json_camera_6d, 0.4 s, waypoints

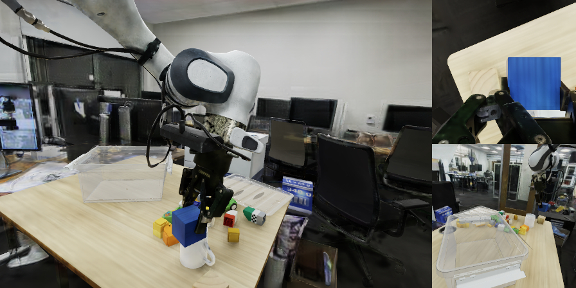R -48 157 423, -32 95 0, -63 -21 75, 52. Camera 412, 6 -97 -24
{"arm": {"position": [-0.048, 0.157, 0.423], "rotation": [-0.710, -0.240, -0.662, -0.629, -0.206, 0.750], "gripper": 0.052}}

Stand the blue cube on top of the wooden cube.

{"arm": {"position": [-0.034, 0.165, 0.425], "rotation": [-0.691, -0.234, -0.683, -0.645, -0.227, 0.730], "gripper": 0.012}}
